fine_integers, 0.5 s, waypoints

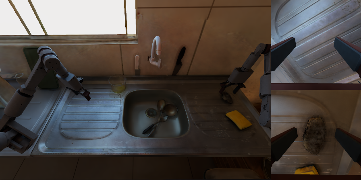R 685 -590 23, 0 0 -100, -2 -100 0, 78. L 591 298 103, 18 -9 -98, -48 -88 -1, 78. Base. Head 0 46. Camera 113 0 648, 70 1 -72, 0 -100 -1
68453,-59021,2314,-31392,286,-61,7820,59063,29764,10324,29862,-7646,3092,7820,0,0,0,-1,7983

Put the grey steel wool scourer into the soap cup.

68442,-59057,1872,-31392,286,-61,2577,59061,29749,10321,29839,-7672,3098,7820,-1,-5,1,-1,7977
